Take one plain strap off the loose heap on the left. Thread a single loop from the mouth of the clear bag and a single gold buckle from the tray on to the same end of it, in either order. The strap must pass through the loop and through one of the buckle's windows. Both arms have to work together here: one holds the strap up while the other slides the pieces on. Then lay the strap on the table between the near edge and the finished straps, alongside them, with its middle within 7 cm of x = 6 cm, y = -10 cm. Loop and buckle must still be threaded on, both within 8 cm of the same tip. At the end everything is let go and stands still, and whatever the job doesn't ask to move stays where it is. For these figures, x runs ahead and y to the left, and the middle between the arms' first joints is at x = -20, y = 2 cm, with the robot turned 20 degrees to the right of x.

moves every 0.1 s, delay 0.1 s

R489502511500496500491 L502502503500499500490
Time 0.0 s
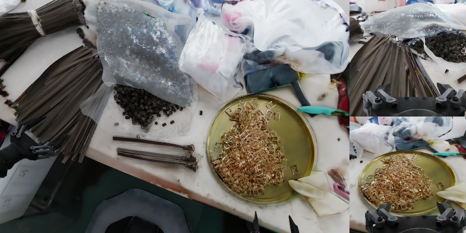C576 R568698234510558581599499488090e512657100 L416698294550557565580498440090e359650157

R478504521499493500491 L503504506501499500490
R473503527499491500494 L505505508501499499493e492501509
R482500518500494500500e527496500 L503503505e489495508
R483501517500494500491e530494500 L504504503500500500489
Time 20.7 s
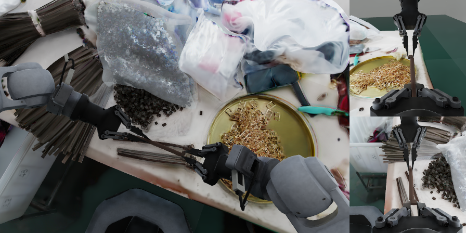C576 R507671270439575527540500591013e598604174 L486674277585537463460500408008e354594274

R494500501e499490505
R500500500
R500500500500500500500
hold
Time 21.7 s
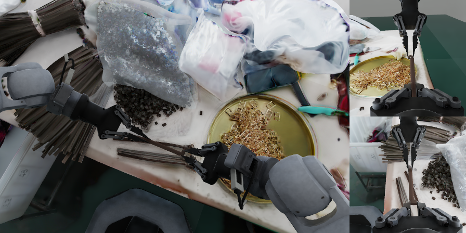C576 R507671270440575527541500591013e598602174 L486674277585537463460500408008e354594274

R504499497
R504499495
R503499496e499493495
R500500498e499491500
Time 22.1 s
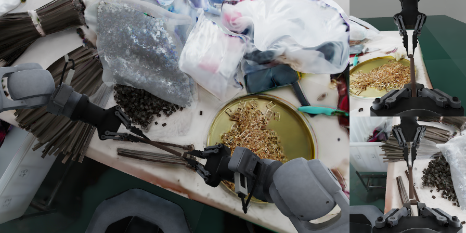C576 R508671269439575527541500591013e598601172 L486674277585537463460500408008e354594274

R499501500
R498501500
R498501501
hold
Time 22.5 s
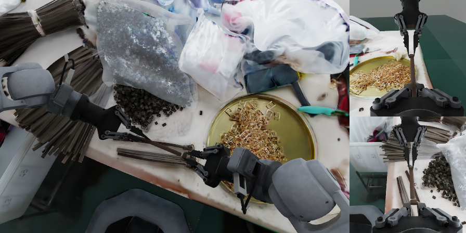C576 R507671269440575527541500591013e597600172 L486674277585537463460500408008e354594274

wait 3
R499500499
R499500499
hold
hold
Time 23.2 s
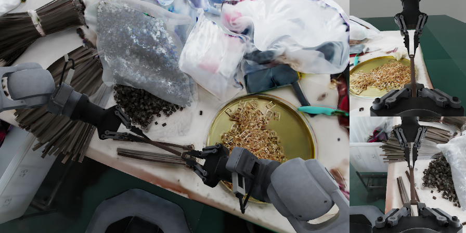C576 R507671269440575527541500591013e597600173 L486674277585537463460500408008e354594274

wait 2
R499500499
R498499499
R498499500
R497500502
R496501502
R497501502e499491505
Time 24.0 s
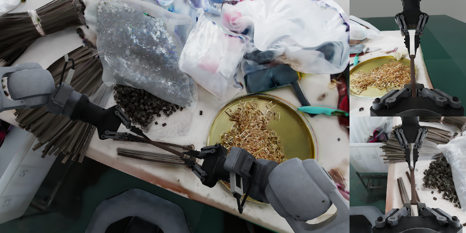C576 R506671269440575527541500591013e597599174 L486674277585537463460500408008e354594274

R496500502e499489506
R496500502
R495501502
R496500501
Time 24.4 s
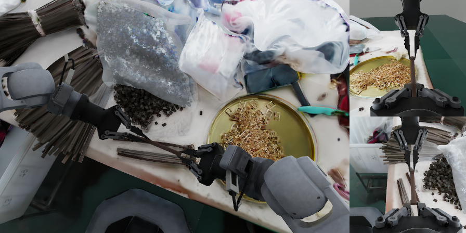C576 R504671270440575527541500591013e597597176 L486674277585537463460500408008e354594274

R496501501
R495501502
R495501502e498490508
R496500501e498488506
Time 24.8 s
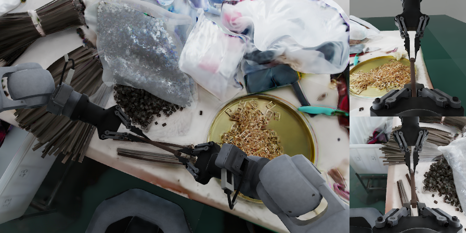C576 R502672271439575527541500591013e597596178 L486674277585537463460500408008e354594274

R497501501
R496501502
R495501502
R496500502
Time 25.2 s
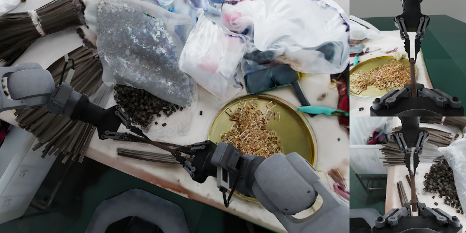C576 R500672271440575527541500591013e596593180 L486674277585537463460500408008e354594274

R496500502e498491506
R495500502e497489507
R496501502
R497501502
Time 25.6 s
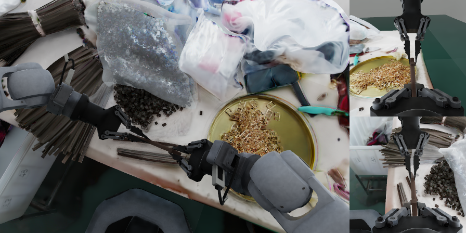C576 R499672272440575527541500591013e595591183 L486674277585537463460500408008e354594274

R496500502
R495501502
R495501502e497491508
R497501501e497489506
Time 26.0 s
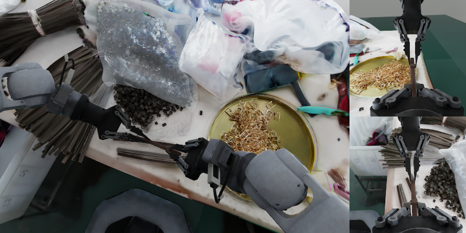C576 R497672273440575527541500591013e595590184 L486674277585537463460500408008e354594274

R498500502
R496501502
R495501502
R496500502
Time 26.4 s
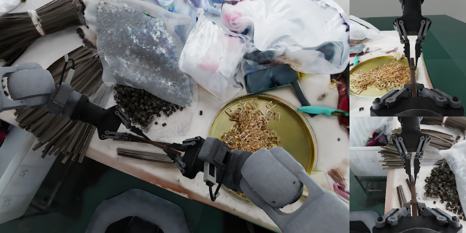C576 R495673274440575527541500591013e594587187 L486674277585537463460500408008e354594274

R496500502e497492506
R495501502e496490507
R496501502
R497500502
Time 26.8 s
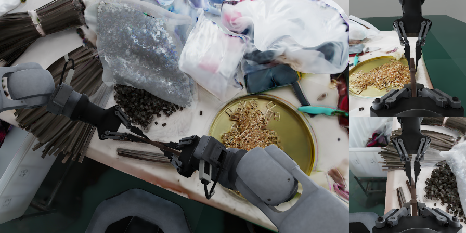C576 R494673274440575527541500591013e593585189 L486674277585537463460500408008e354594274

hold
hold
hold
hold
R500499500500500500518
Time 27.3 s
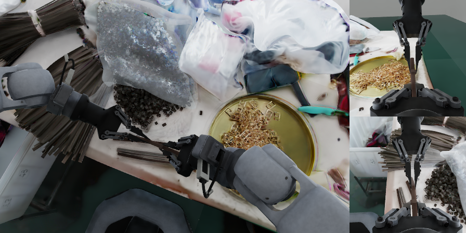C576 R493673275440575527541500591013e593585190 L486674277585537463460500408008e354594274

R500499500500500500518
R500500500500500500513
hold
hold
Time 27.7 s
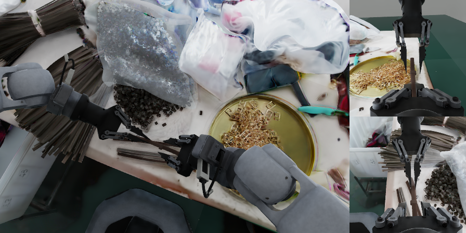C576 R493673275440575527541500591029e593585189 L486674277585537463461500408008e354594274

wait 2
R518488494
R535476488500502500500
R541488493500508499500
R535506495499510499500
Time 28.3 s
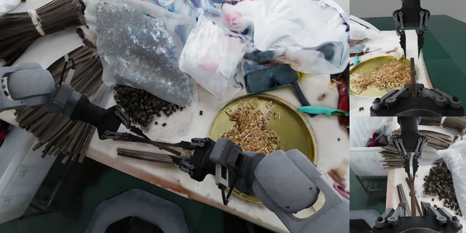C576 R502668272440575528543500590029e594586180 L486674277585537463461500408008e354594274

R533515494498511499500
R521509497499507499500
R520509497500506499500
R528512497499509499500
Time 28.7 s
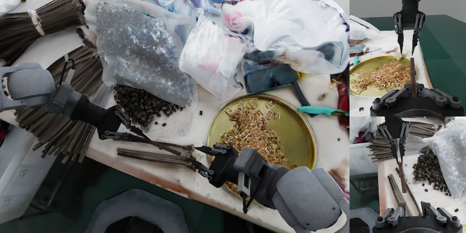C576 R513672270445576534554501584029e596590168 L486674277585537463461500408008e354594274

R533516496498511500500
R520509498499507500500
R522510498499507499500
R529512497499509499500
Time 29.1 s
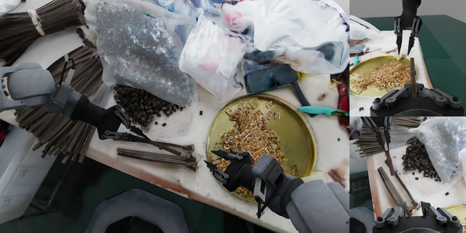C576 R525677269451578540564501577029e596596159 L486674277585537463461500408008e354594274

R534516496499511499500
R522510498499507499500
R521510498499506499500
R529512498499509499500
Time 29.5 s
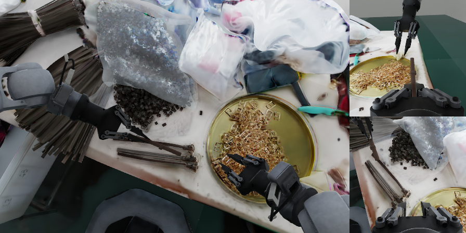C576 R535681268457579544572501569029e595601152 L486674277585537463461500408008e354594274

R535516496499511499500
R522511497499507500500
R521511497499507500500
R529514496499508499500
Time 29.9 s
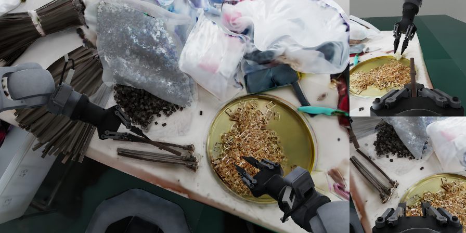C576 R546685267463579548580501560029e593605146 L486674277585537463461500408008e354594274

R535518495498510499500
R521512496498506500500
R521512496498506500500
R529515496499507499500
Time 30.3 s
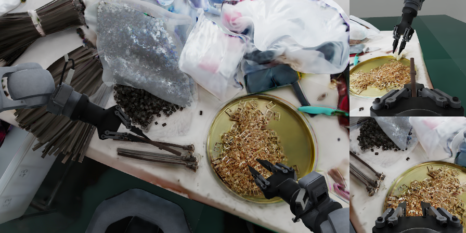C576 R556690266468580550586502552029e592608142 L486674277585537463461500408008e354594274

R536519495499509499500
R522512496499506500500
R521512496498506500500
R528515495498507499500
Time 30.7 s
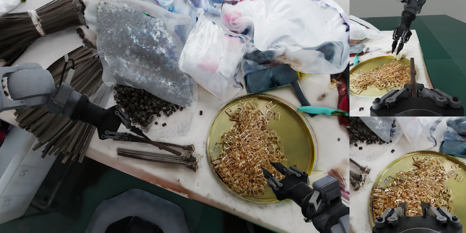C576 R567695265474581552590501544029e591609140 L486674277585537463461500408008e354594274

R535519494498509499500
R522513496499506499500
R522512496499506500500
R528515495499507500500
